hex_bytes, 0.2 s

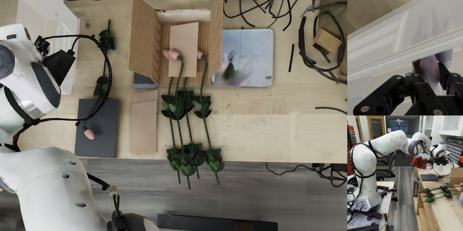R -527 785 269, -32 90 29, -53 8 -84, 29. Camera 865, -15 98 12, 99 15 0

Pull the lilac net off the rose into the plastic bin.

8047FF7FE800800800ACB
